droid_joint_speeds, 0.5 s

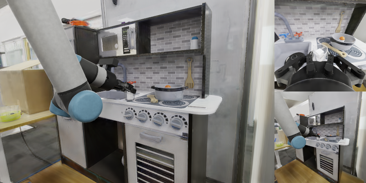R joints -194 -50 120 -225 -82 -3, 689 -4 47, 90 -10 -42, -11 -99 0, 47. Camera 175 -437 150, 79 59 -16, 59 -80 -4

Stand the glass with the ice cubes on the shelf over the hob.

[-0.07, -0.47, -0.06, 0.53, 0.06, -0.03, 0.55]
